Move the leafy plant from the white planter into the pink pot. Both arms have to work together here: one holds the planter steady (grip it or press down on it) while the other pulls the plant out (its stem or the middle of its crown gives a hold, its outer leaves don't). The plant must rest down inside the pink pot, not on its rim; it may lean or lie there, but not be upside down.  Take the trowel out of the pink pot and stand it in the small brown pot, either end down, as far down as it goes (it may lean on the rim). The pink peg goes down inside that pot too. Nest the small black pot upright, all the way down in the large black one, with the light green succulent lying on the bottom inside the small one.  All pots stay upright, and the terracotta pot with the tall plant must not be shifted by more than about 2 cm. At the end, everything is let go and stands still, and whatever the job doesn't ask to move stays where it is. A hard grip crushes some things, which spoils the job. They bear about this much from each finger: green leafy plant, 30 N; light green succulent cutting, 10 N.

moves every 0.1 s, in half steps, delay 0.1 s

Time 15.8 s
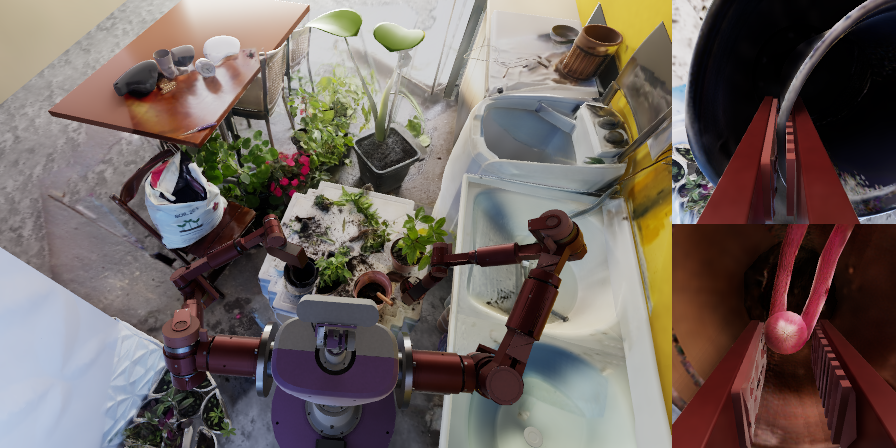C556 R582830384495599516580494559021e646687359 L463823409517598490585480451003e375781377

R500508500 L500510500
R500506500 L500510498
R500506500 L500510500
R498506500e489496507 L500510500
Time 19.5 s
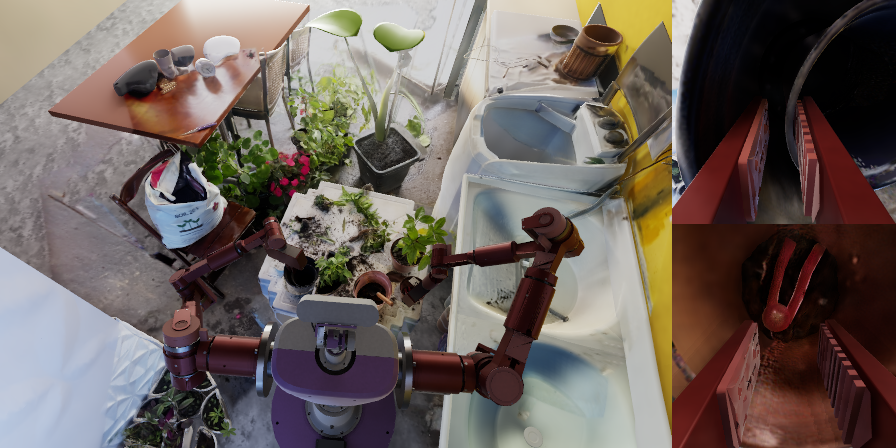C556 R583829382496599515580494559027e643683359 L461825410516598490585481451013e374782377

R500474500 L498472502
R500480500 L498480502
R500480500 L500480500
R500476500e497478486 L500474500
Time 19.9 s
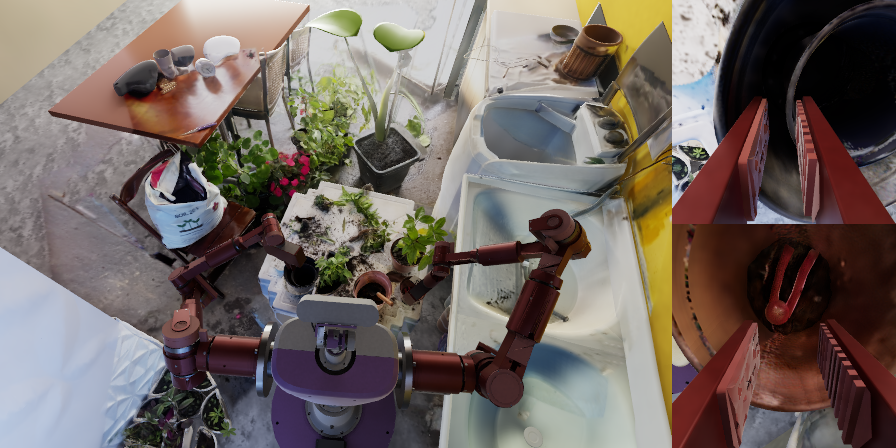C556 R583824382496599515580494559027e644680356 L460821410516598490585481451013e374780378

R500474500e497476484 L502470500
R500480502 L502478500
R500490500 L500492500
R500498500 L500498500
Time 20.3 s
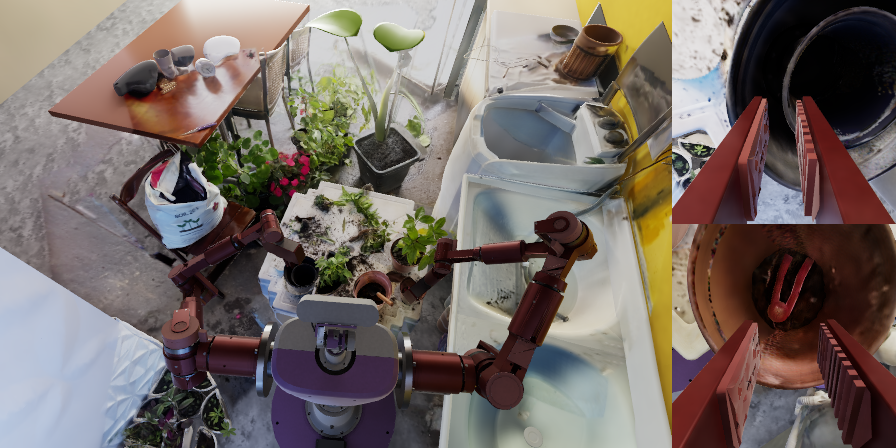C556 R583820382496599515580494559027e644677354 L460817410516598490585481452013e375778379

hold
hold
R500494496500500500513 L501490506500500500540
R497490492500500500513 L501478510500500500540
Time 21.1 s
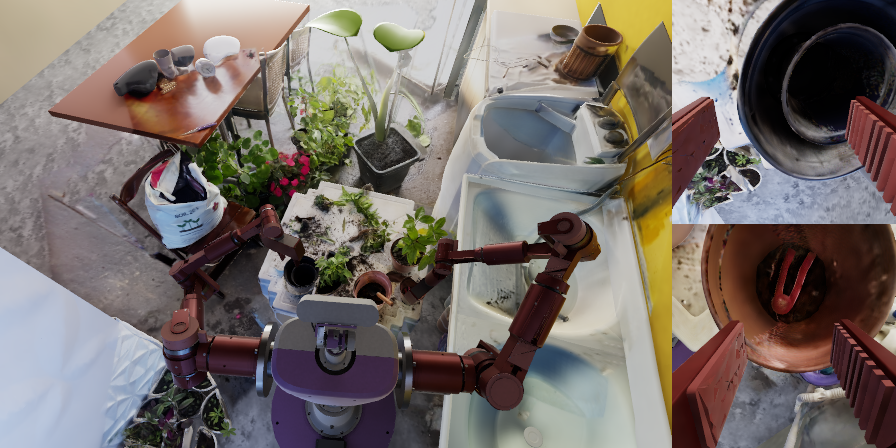C556 R582818380496599515580494560040e644675351 L460811413516598490585481451063e376775382

R497490492 L503478510
R497492494e490486495 L503482508
R500492496e490486497 L501484508
R500492496 L501484508
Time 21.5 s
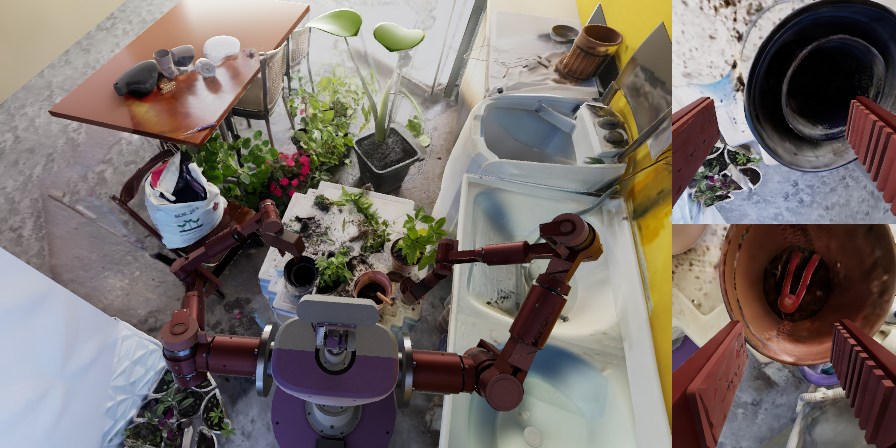C556 R582816379495599516580494559040e644673350 L461807414516598490585481452063e377773384

R498494496 L501486506
R498494496 L501488506
R500496496 L501488506
R500496496 L500490504
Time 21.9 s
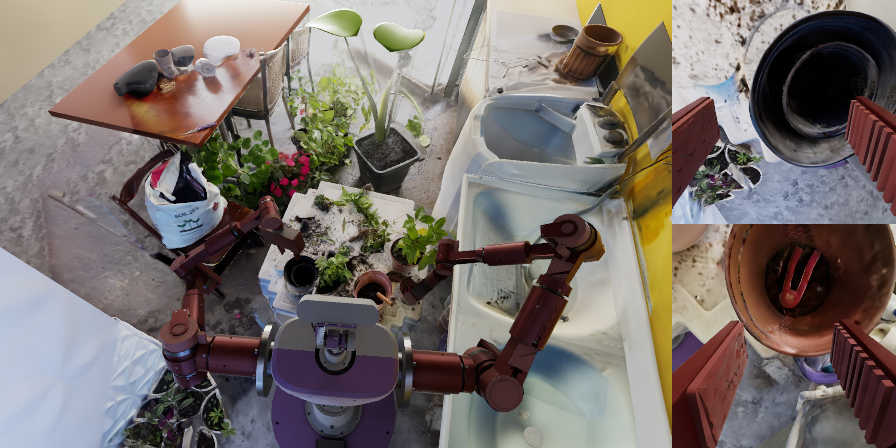C556 R582815379496599515580494559040e644672349 L461805416516598490586481452063e378772385

R500496498 L500492504
R500496498 L500492504
Re490490499 L502492504
R498496498e488488499 L502492504
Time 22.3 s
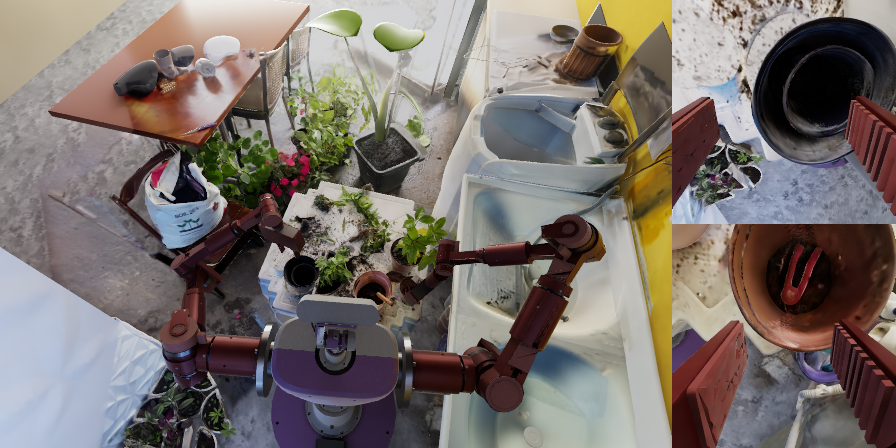C556 R581814378495599516580495559040e643672349 L461803416516598490586481452063e378771386

L500494502
R500498498 L500494502
L500494502
R500498498 L500496502
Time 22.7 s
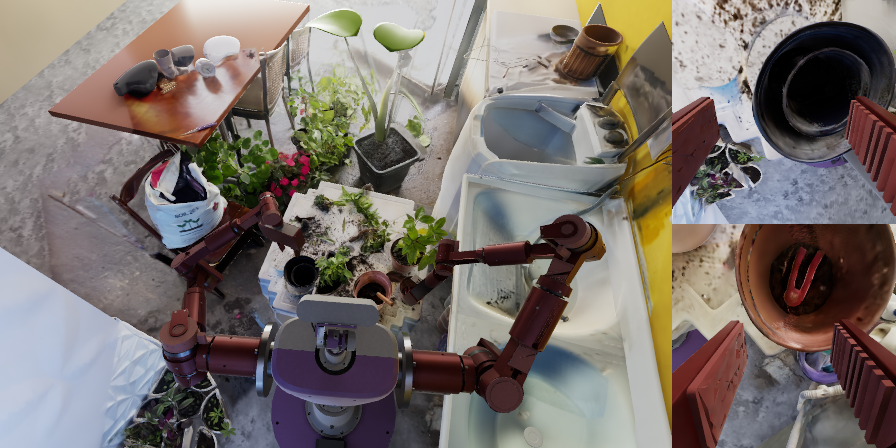C556 R581814378495599516580494559040e642670348 L461802417516598490586481452063e379770386

L500496502
R500498498 L500496502
L500494502
R500498500e488490499 L500494502
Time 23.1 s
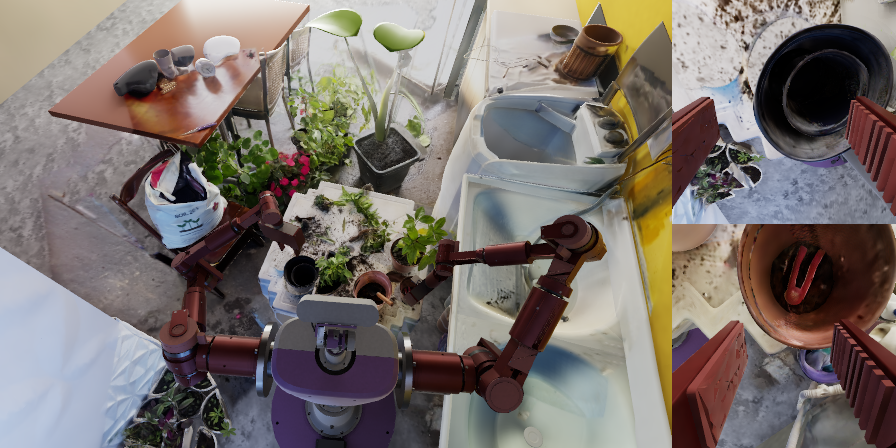C556 R581813377496599515580494559040e642669348 L461801417516598490586481452063e379769387

R500498500e488488499 L500496502
R500498498 L500496502
R500498498 L500496502
R500498498 L502496502
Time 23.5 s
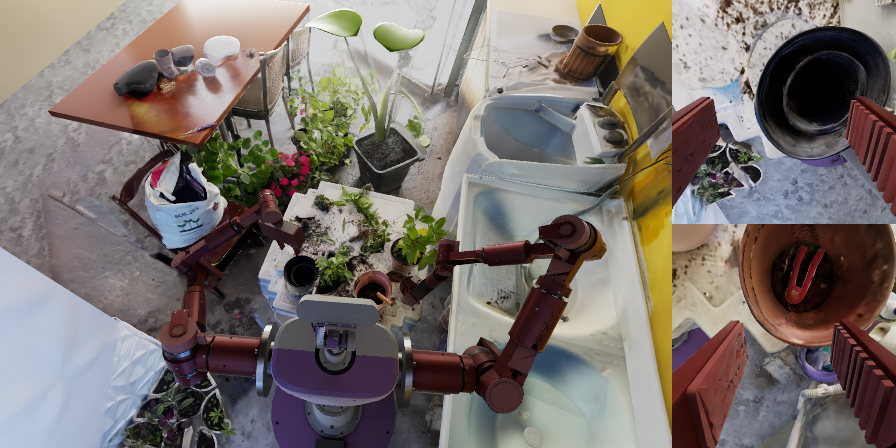C556 R581813377496599516580494559040e641668348 L461800418516598490586481452063e379769387

R498498498 L502496502
L500496502
hold
hold
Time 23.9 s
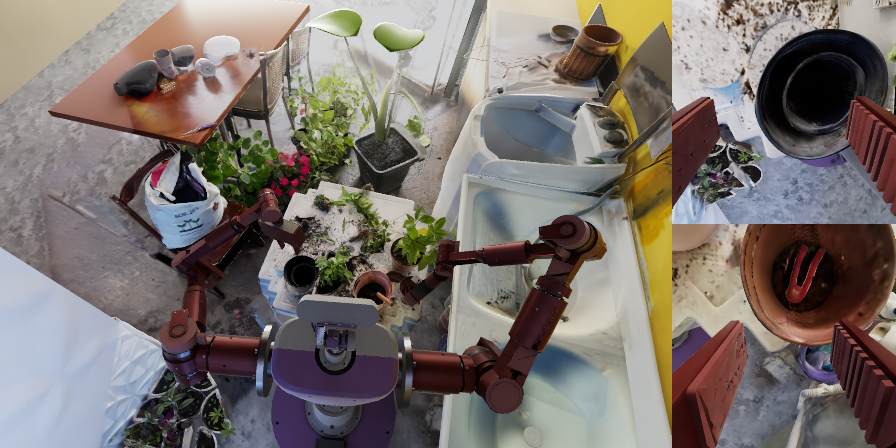C556 R581813377496599516580494559040e641668348 L461800418516598490585481452063e382768388

hold
L508504503e506500503
L533514513496498500500e527496512
L564526524494498501500e556492521
L591538532494498503500e581486525
L608548539497496506500e599478527
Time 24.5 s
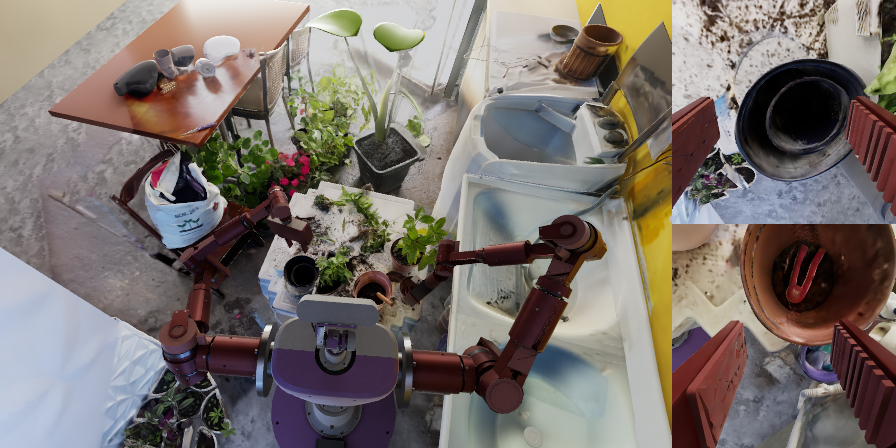C556 R581813377496599516580494559040e641668348 L474805423516598487586480454063e391766391

L614554542499496508500e613474524
L614554542503496510500e620470518
L608552543507496513500e623466509
L594544544509496513500e619464502
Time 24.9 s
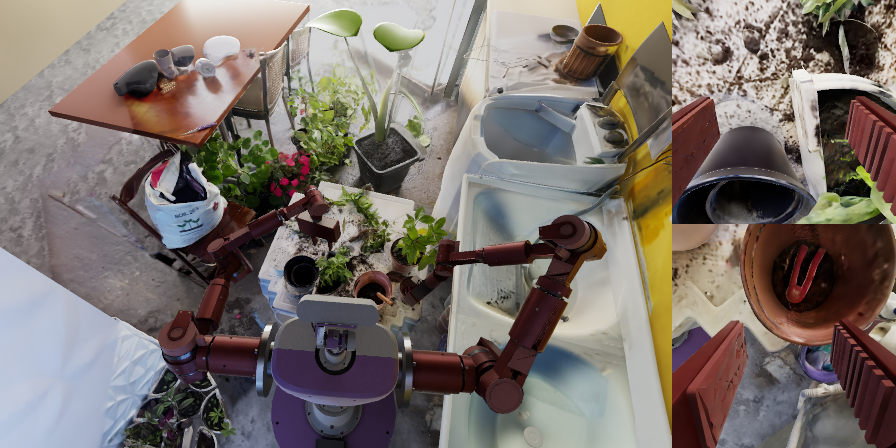C556 R581813377496599516580494559040e641668348 L498817433509599489589487457063e414761395

L580536543513494511500e606468493
L563524537515496511500e587472490
L545514528511498509500e567476488
L528504518506498503500e539486493
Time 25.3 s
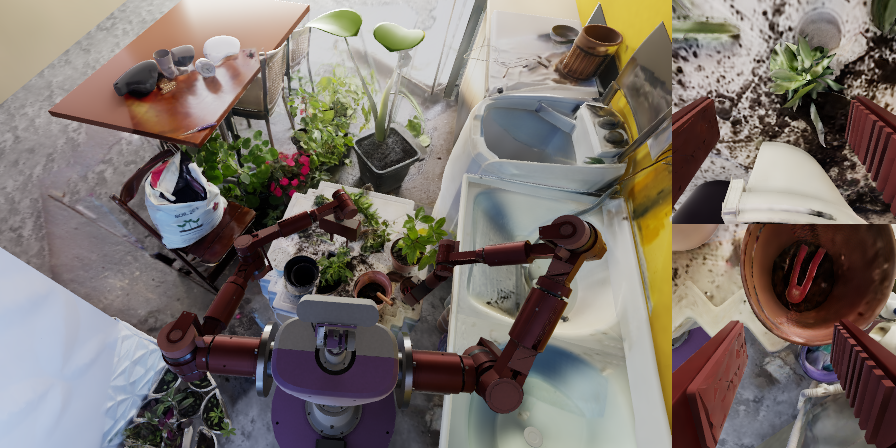C556 R581813377496599515580494559040e641668348 L511823441501600498591498459063e432755394

L511500507e514496497
hold
hold
hold
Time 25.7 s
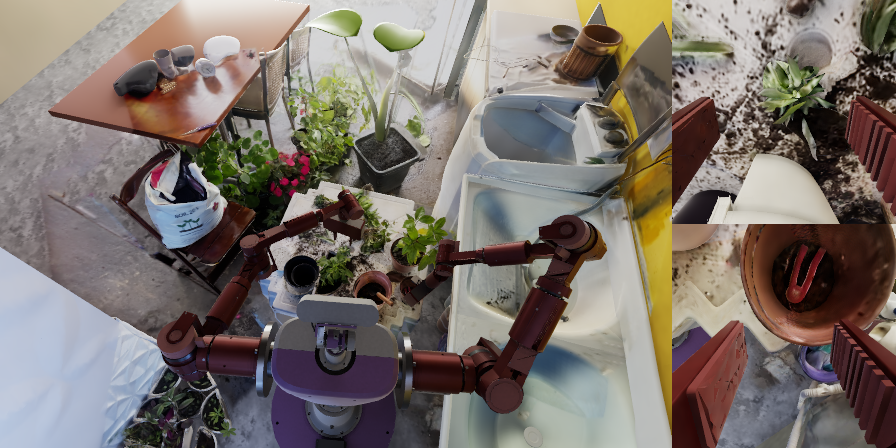C556 R580812377496599515581494558040e637665347 L513823441501600499591499459063e436754393

hold
R462472497500504502500e484486497
R378412481501510508500e445456491
R329376451499510510500e418436479
R368406441497506506500e430448480
R449462470e469478489
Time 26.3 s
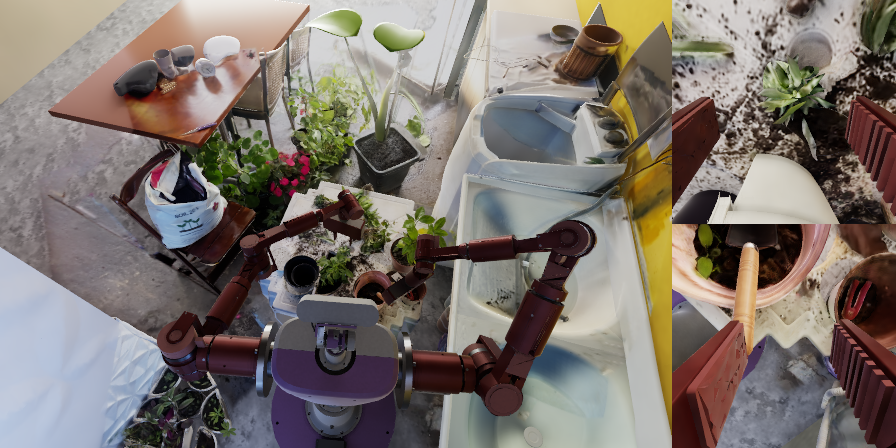C556 R552792368491599514585500553040e629659345 L513823441501600499591499459063e436754393

R493494495
hold
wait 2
R500508500 L500512498500498500500
R500516500 L500524498500494500500
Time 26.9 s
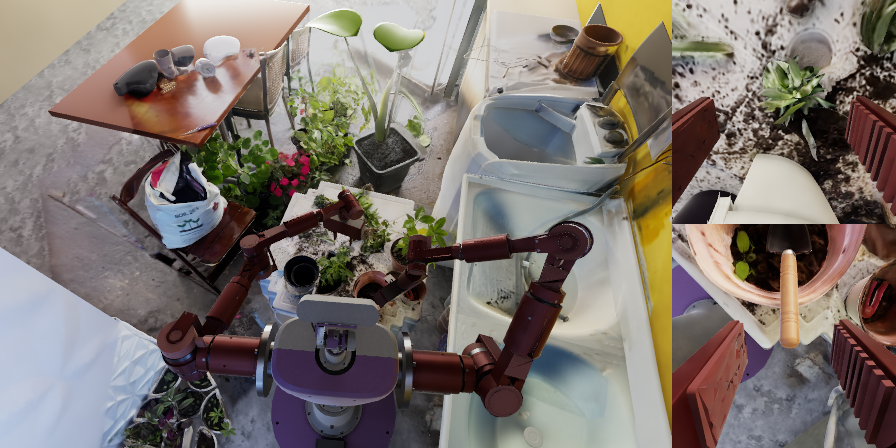C556 R552792368491599515585500553040e626658345 L513824442501600499592499460063e436755393

R500520502 L500528498500492500500
R500520500 L500528498500494500500
R500520500 L498528500500496500500
R500520500 L500528500500496500500e500500500
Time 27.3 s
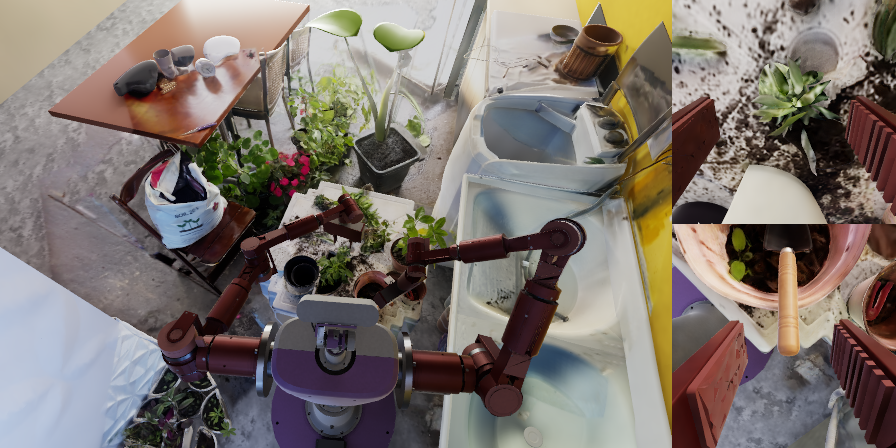C556 R552797368491599515585500553040e623658347 L513830441501600499593499464063e436757392

R502520500 L500528498500496500500e500498500
R502520500e478496506 L498524500500496500500
R500512500e480494502 L498514500
R500510500 L500514500
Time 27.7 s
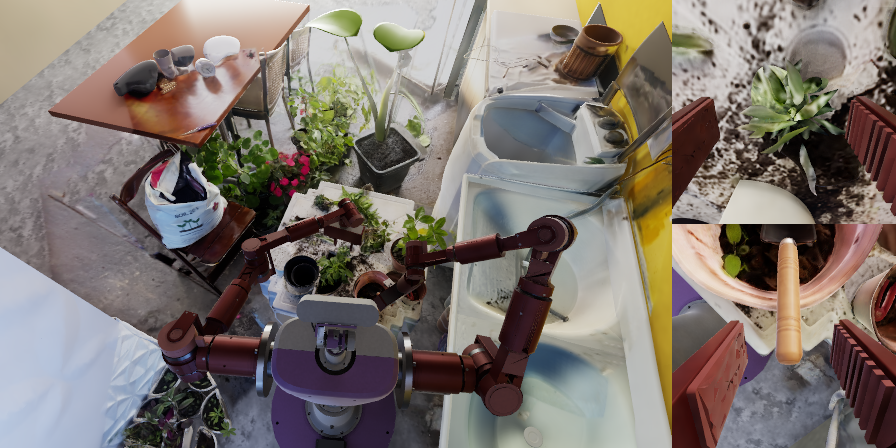C556 R553801367491599514585500553040e620659349 L513835441501600499594499466063e437758392

R500514500 L500518500
R500514500 L500520498
R502512500 L500518500
R500512500 L500516500e504492502
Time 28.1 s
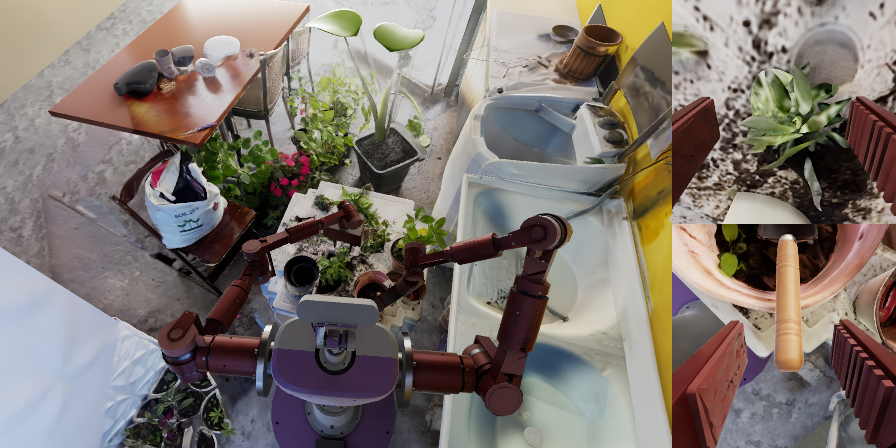C556 R553803368491599514585500553040e618659350 L513838441501600499594499467063e437759391

R500510500 L500514500e502490502
R500508500 L500510500
R500508500e486496499 L500510500
R500508500e484494499 L500510500
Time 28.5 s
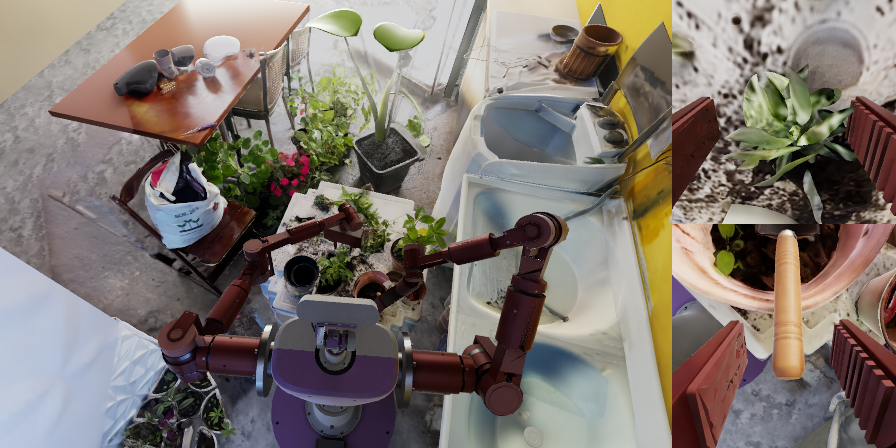C556 R553805367491599514585500553040e616659351 L513841441501600499594499467063e437759391

R502508500 L500510500
R500506500 L500508500
R500506500 L500508500
R500504500 L500508500
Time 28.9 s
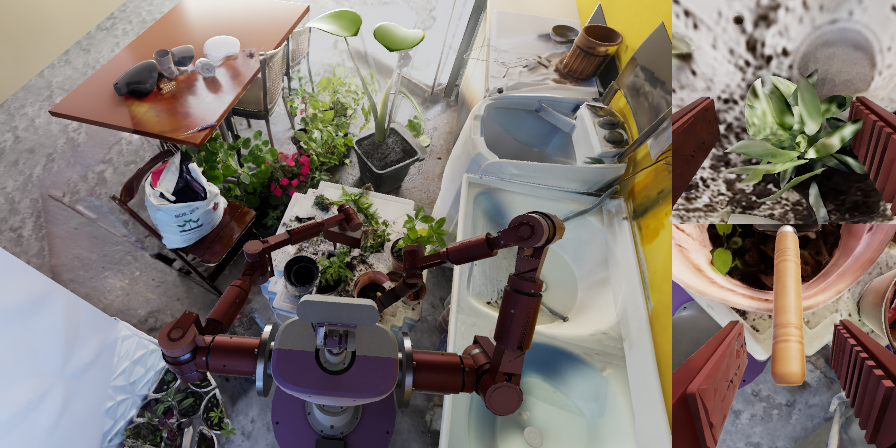C556 R553806368491599514585500553040e614659352 L513843441501600499594499467063e437759391

R500504500 L500506498e502490504
R500504500 L500506500e502488504
R500504500 L500504502
R500504500 L500504500
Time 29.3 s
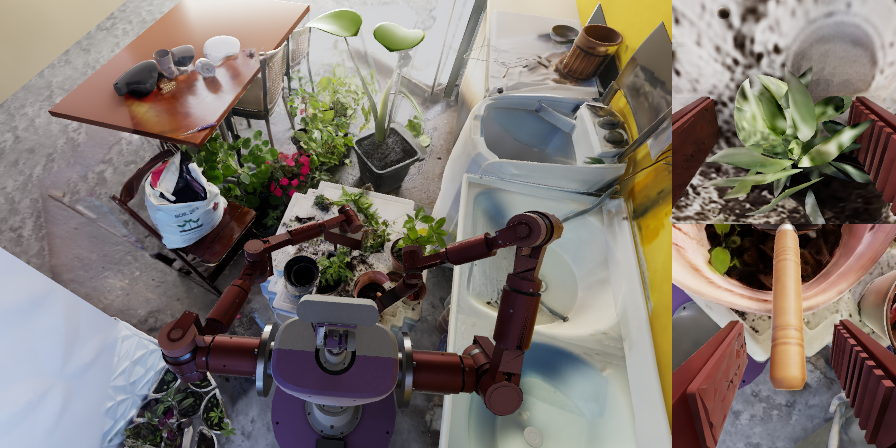C556 R553807368491599514585500553040e613659352 L513844441501600499594499466063e438759391

R500504500e488494497 L500504500
R500504500e486494497 L498504500
L498506500
R500504500 L500506500
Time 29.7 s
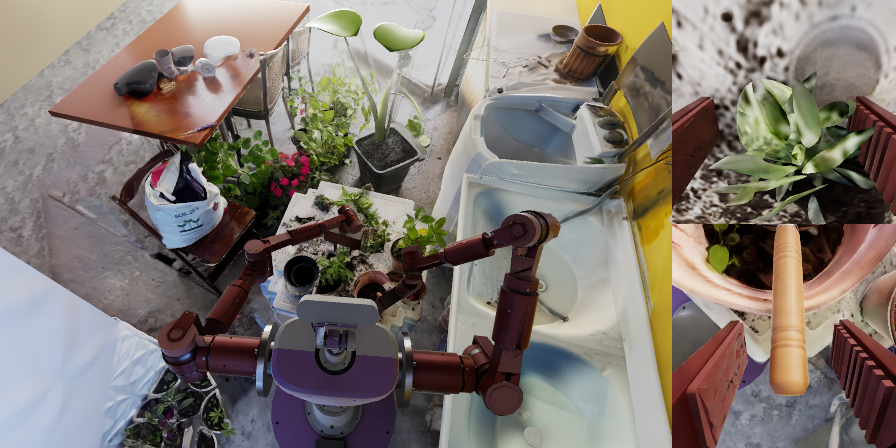C556 R553808367491599514585500553040e612659352 L513845441501600499594499467063e438759391

R500504500 L502504500
R500504500 L500504500
L500504500e502490504
R500504500 L500506500e504488504
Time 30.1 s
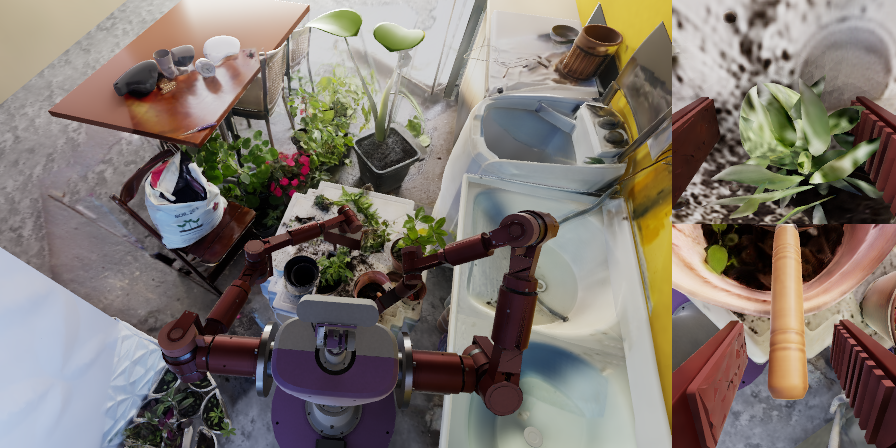C556 R553809368491599514585500553040e611659352 L513845441500600500594500467063e438759391

hold
hold
hold
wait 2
R500500500500500500468 L502502498500500500475
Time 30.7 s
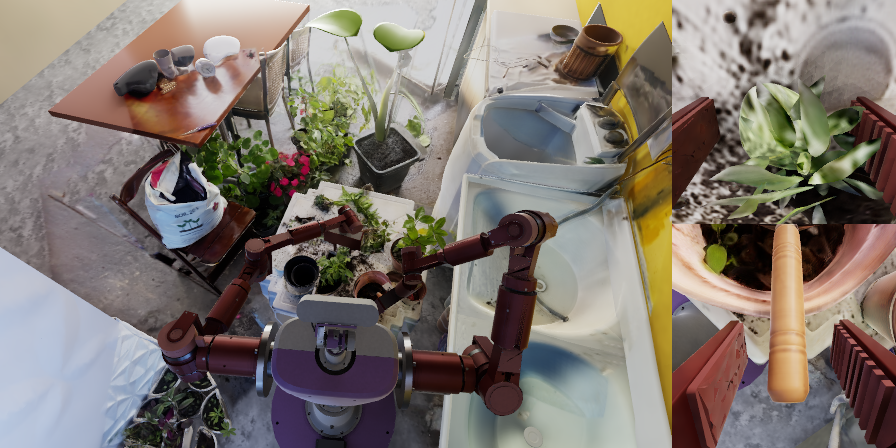C556 R553809368491599514585500553029e611659353 L513845442500600500594500467054e438757392

R500500500500500500468 L502502500500500500475
R500500500500498500490 L500504500500500500491
R500500500500500500494
R500500500500500500494 L496502498
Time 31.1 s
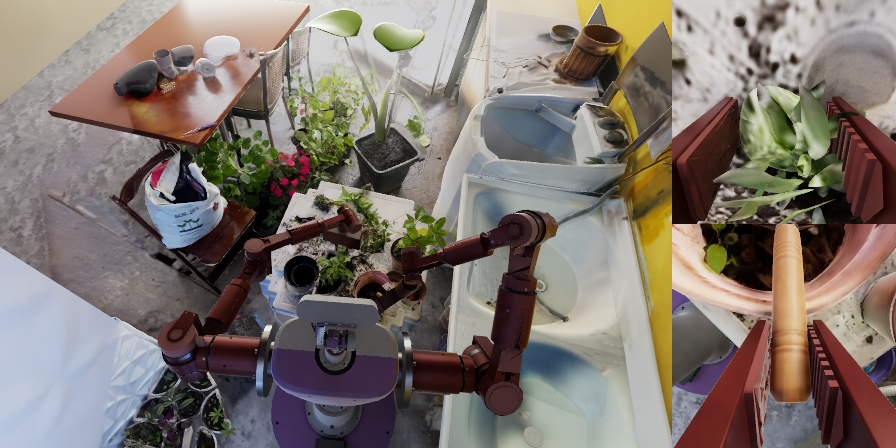C556 R553809368491599514585500553015e611659353 L512845442501600500595499468040e437757392

R500500500500500500494
R500488500
R500476500
R502482500
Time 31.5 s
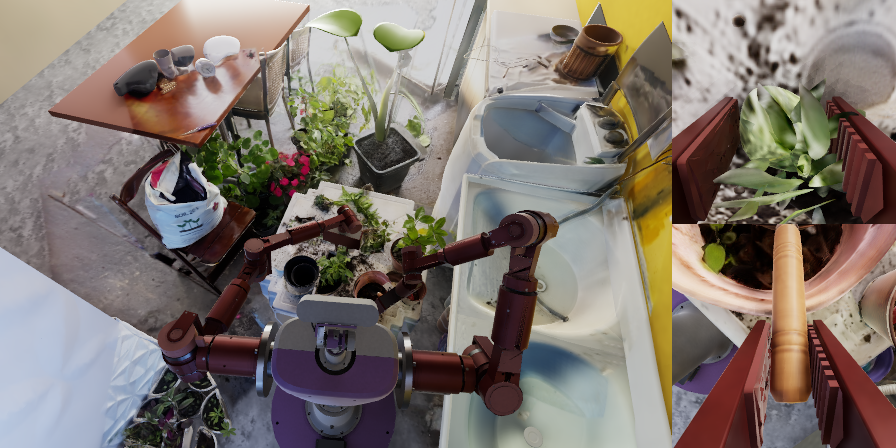C556 R553807368492599514585499553015e612658352 L512845442501600500594499467040e437757392

R500486500 L502490498
R500486500 L502478498
R500484500 L500472500
R500484500 L500472502
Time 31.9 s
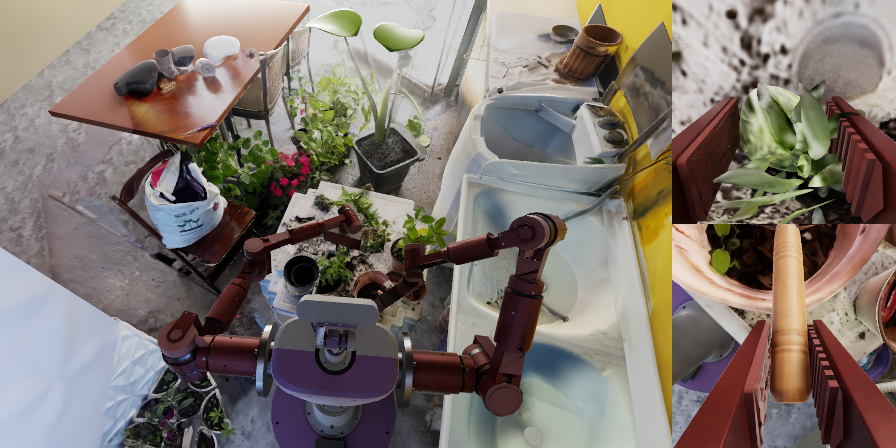C556 R553804368492599514585499553015e615657349 L513842441500600500594500466040e437755393

R498490500 L500482500e499480506
R498490500 L498482500e497478508
R500486500 L496474502
R500484500e503488484 L496472500
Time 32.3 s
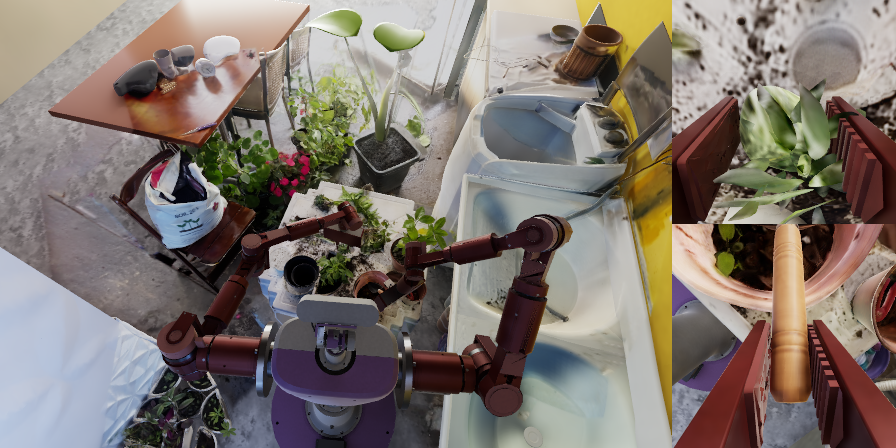C556 R553801368492599514585499553015e617656347 L513837441501600500594499466040e435752394

R500484500e503488484 L496474498
R500492502 L496484500
R500492500 L492484501
R500486500 L486480497
